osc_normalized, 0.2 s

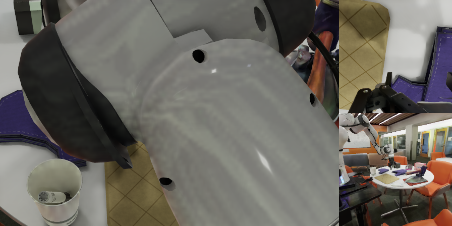R 657 143 76, 4 -16 -99, 97 24 0, 82. Camera -14 191 871, 60 -9 -79, -5 -100 8

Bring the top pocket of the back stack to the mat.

[0.085, 0.117, -0.019, -0.016, -0.009, -0.053, -0.99]
